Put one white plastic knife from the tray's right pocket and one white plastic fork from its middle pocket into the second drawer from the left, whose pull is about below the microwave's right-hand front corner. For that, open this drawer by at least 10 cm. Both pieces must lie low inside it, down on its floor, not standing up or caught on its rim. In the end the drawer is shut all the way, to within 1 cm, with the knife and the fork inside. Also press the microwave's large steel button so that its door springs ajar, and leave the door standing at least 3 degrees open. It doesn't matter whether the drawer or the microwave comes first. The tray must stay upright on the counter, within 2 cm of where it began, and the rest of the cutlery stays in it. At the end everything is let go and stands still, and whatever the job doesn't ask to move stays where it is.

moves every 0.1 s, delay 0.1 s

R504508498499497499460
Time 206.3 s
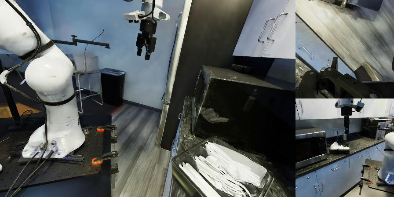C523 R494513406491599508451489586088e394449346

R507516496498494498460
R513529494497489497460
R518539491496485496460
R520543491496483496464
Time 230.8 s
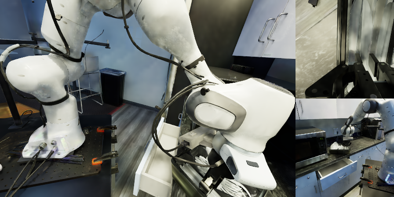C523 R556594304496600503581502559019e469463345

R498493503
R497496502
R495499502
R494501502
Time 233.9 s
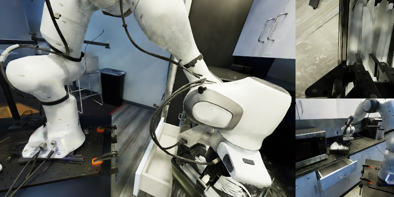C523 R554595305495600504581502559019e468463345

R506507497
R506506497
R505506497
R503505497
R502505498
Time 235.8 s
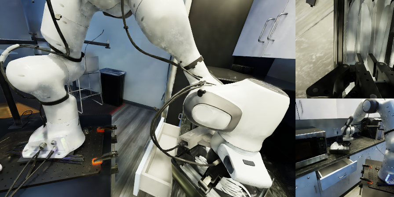C523 R556595304497600503581500558005e469463345

R497503500
R498502501
R498502501
R498502501
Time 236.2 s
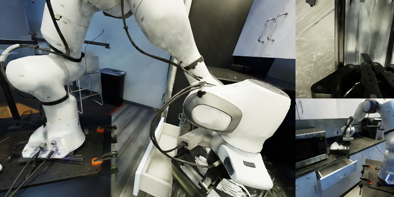C523 R556596304497600503582500558000e469463345

R498502501
R498502501
R498502501
R498502501
R498500501
R498499501
R497494502
R497490502
R497481504
R497471505
R496456507
R495443509
R494441510
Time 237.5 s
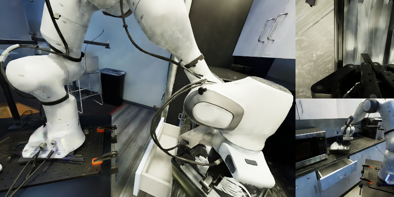C523 R557591305498600504581500558000e467462345

R493446510
R492460508
R491473505
R491481503
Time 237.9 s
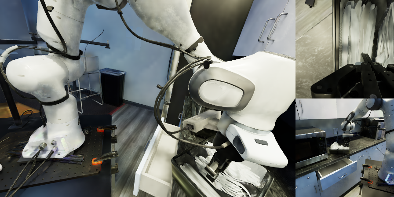C523 R558582306499600505581498558000e463459346

R491485503
R491485503
R491485502
R493486503
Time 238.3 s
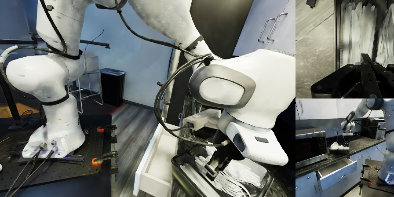C523 R556581306497600504581500558000e462458346

R495488502
R497493502
R497498501
R498502500
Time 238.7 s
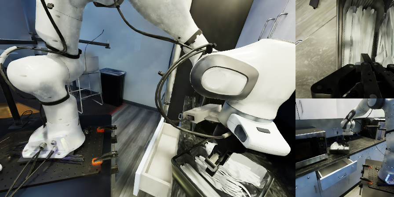C523 R556577307496600503581501558000e460457347

R498504500
R499503500
R501502500
R502501499
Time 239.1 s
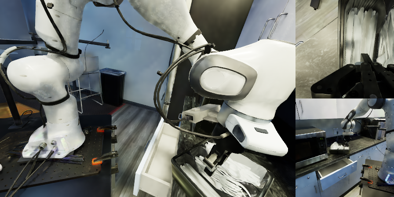C523 R555578307495600503581502558000e460457347

R503501499
R503500499
R503500499
R503500499
R502505497498499501500
R502510495497499503500
R502520491495499507500
R502529488493500510500
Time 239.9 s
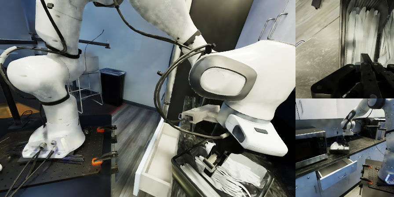C523 R554579306494600501581504559000e461458347

R502531488493500510500
R502530489494500510500
R501525490495500509500
R500521491496501508500
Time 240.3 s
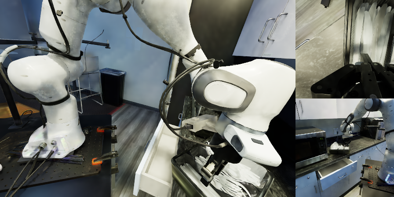C523 R553588304486599495579514559000e466461347

R499515492497501506500
R499512494498501506500
R500509495498501504500
R501508496499501504500
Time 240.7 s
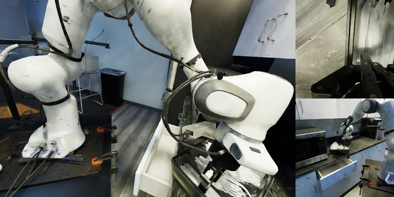C523 R552592303483598493579518559000e470464348

R502507497499500503500
R502507497
R502507498
R503507498
